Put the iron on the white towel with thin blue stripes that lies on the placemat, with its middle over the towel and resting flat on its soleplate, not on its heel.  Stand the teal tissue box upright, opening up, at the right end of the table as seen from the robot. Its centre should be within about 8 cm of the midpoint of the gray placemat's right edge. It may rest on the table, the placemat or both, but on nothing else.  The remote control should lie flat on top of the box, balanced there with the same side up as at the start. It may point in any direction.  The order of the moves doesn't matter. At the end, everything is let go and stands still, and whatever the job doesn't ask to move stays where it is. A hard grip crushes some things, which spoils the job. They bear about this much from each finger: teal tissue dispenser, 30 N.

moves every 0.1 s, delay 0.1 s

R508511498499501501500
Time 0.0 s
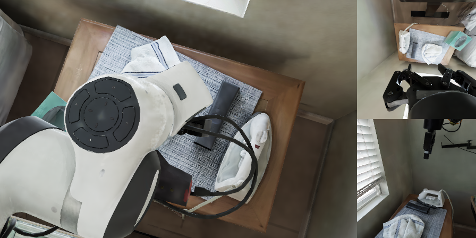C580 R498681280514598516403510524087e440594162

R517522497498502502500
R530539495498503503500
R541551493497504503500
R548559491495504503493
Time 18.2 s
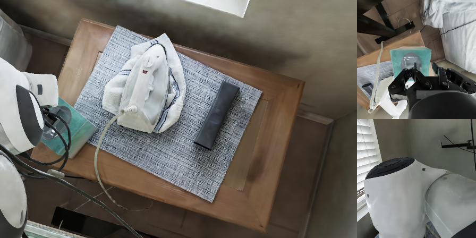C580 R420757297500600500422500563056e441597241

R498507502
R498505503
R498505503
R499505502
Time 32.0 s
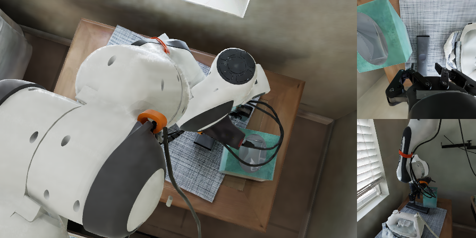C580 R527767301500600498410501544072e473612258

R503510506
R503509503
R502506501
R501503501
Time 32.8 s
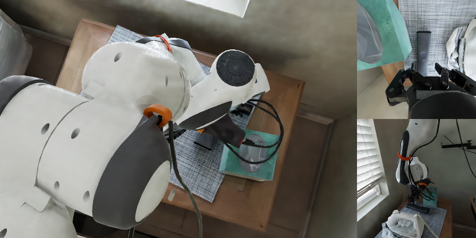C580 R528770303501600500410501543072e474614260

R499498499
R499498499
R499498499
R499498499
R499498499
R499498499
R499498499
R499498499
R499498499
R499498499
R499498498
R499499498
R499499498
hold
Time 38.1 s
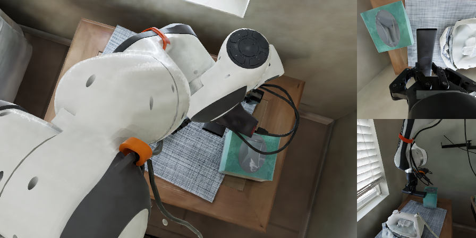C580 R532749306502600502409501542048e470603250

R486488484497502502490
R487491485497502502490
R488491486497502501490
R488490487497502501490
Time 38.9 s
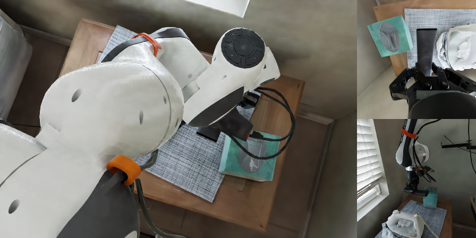C580 R528745303500600499410500543048e467599246

hold
R502502501
R502503502
R502502502
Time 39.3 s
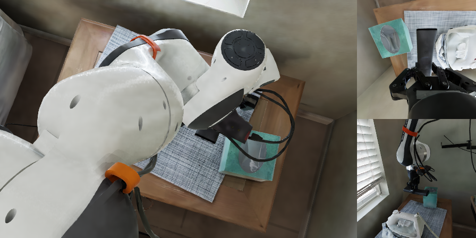C580 R527745302500600499410500543048e467598244

R502502502
R502502502
R502502502
R502502502
R502502502
R502502502
R502502502
R502502502
R501501502
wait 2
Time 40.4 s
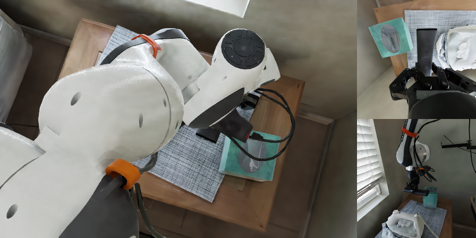C580 R528745302500600499410501543048e467599245

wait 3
R507500489501498500490
R514500477501495500490
R526500459501490500490
R534499443501487500490
R537498436501485501490
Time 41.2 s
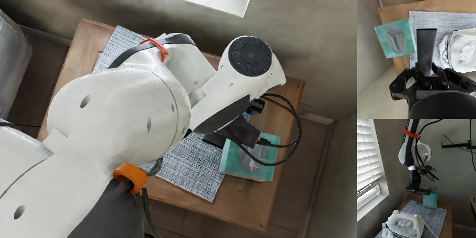C580 R532746297501600499408501539048e469599244

R535495436502485501490
R525494448502486501490
R516495460503488501490
R506499476503491500490
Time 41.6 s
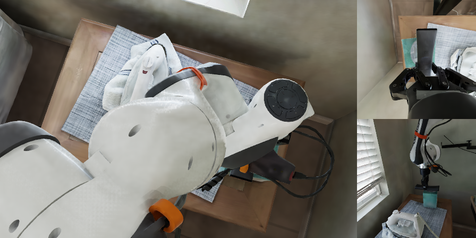C580 R545748280500600497404501528048e476598241

R499503487503493500490
R495507494503496500490
R495509497503497500490
R497511497502498500490
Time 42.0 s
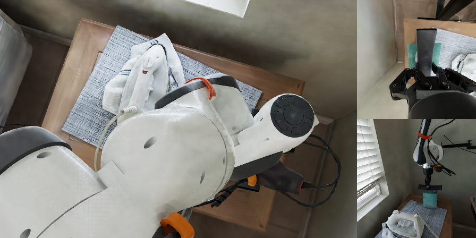C580 R546749276500600498403501523048e478598239

R499513496
R500510495
R501507496
R501504497
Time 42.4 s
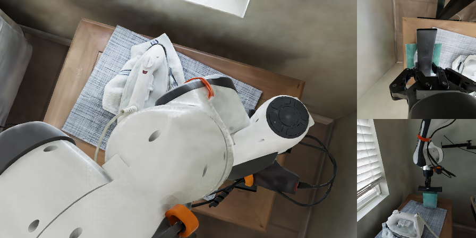C580 R545751276500600498403501523048e479599241

R501503496
R501503496
R501503496
R500503496
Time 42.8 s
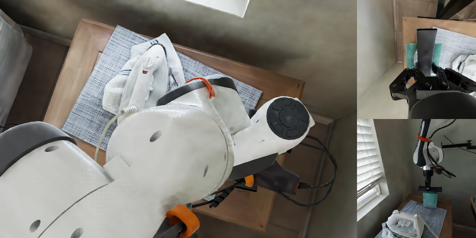C580 R545752276500600499403501523048e479599241

R500503496
R500503496
R500503496
R500503496501499500526
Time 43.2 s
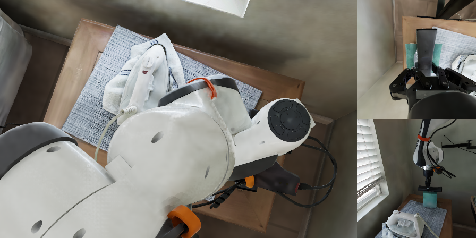C580 R545752276500600499403500522048e479599240

R500503496501499500526
R500502496500499500526
R500502497500499500519
R499500498500499500509
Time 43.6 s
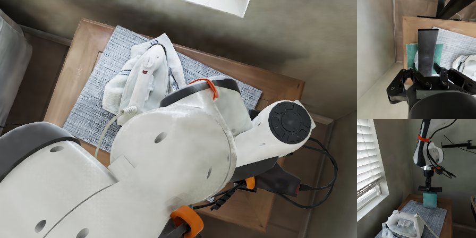C580 R546752275500600499402500522069e480600240

hold
hold
hold
hold
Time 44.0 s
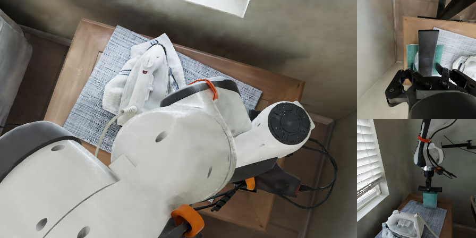C580 R545753275500600499402500521075e480600240

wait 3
R499493501
R499487501
R499473500
R498460499
R496448497
R493441497
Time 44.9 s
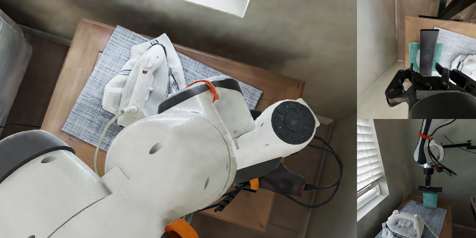C580 R547745276501600500402501520075e477596235

R491447497
R490456496
R491473495499502501500
R492487495498502501500
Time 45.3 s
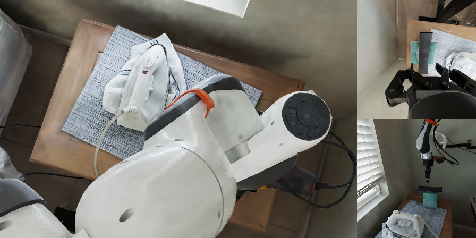C580 R547732276501600502402500520075e474591226

R493496495497502501500
R495499495496502501500
R496500496496502500500
R497499496496502500500
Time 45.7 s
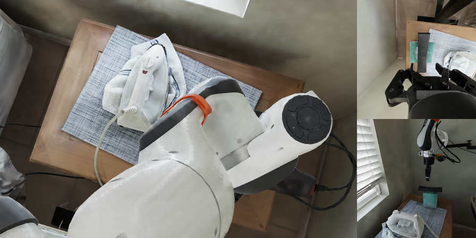C580 R546730276500600503402500520075e472589222

R498499497497501500500
R499498498
R500498499
R501498500
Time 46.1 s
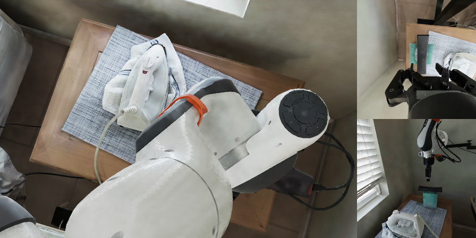C580 R545730275500600500402500521075e472589223

R501498501
hold
hold
hold
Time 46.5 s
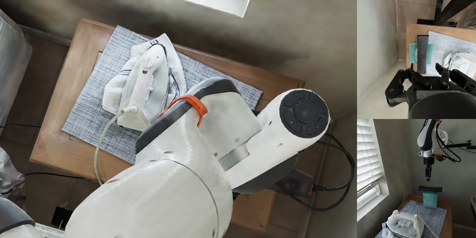C580 R545730275500600500402500521075e472589222

hold
hold
hold
hold
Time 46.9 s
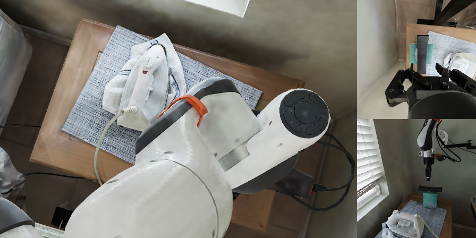C580 R545730275500600500402500521075e472589222

hold
hold
hold
hold
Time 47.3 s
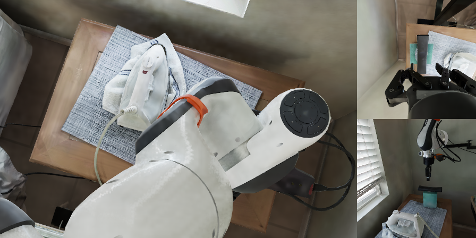C580 R545730275500600500402500521075e472589222

hold
hold
hold
hold
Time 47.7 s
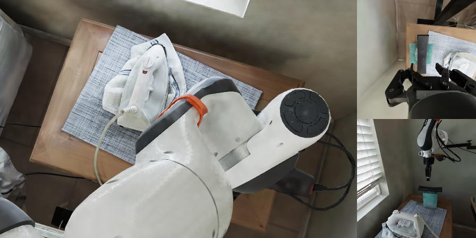C580 R545730275500600500402500521075e472589222

done
